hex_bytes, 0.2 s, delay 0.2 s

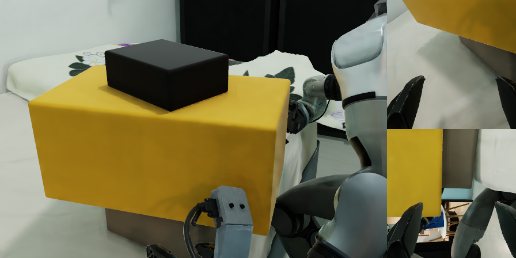R 160 401 846, -73 11 -67, 1 99 14, 78. L -29 393 461, -60 19 78, 77 40 50, 78. Camera 941, -1 42 91, 100 2 0

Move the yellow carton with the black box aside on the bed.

8C46B49EE8B87A27B500094C68A87883A915942000
